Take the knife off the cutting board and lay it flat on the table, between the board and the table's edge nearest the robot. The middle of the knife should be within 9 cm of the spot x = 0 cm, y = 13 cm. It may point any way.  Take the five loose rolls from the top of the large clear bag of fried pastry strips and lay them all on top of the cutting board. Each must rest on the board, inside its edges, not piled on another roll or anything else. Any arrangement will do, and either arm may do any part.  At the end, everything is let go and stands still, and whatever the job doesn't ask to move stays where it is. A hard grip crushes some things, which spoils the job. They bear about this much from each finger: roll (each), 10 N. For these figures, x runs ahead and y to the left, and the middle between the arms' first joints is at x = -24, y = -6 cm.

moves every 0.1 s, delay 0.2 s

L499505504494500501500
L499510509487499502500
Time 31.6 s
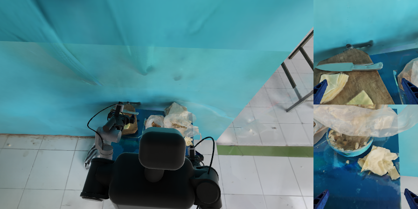C558 R557798344493556582600501508104e566737223 L454767399520555581597500476103e432765295

L498514516479498504500e481480562
L497518520473497505500e480468574
L497518521474491502460
L499518519477484498460
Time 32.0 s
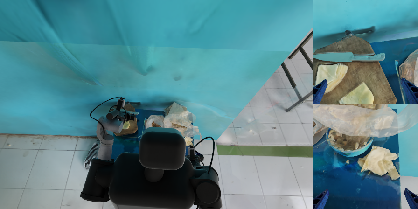C558 R557798344493556582600501508104e566737223 L454773402515574566598499479103e430761310

L500518515481479494460e509474538
L500516513484476492462e505476530
L497515510486475493474
L499513509488473493489
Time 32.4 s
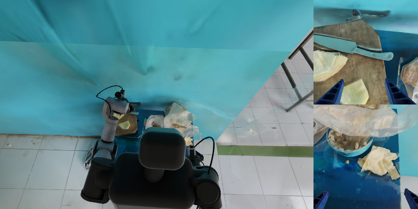C558 R557798344493556582600501508104e566737223 L454779409507589544600492501058e432750330

L500513508490472492500
L500512508491472492500e503483515
L500511507492472492500e499483514
L497510507492473493500
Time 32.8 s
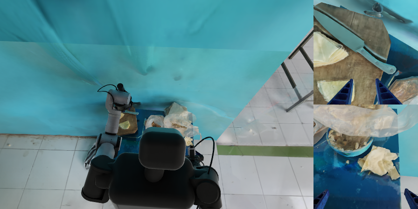C558 R557798344493556582600501508104e566737223 L453786413502596527587485547033e438742339

L499511507492472492500
L500511507492472492500
L501511506492473492500
L501510506493473492500
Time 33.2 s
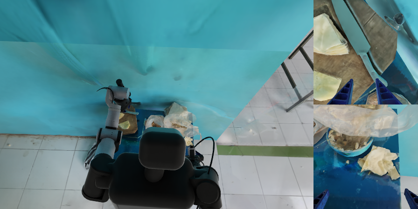C558 R557798344493556582600501508104e566737223 L452790416503598517558484580033e440735344

L501508505494479494500
L499506503495485495500
L499502502498492498500e495491504
hold
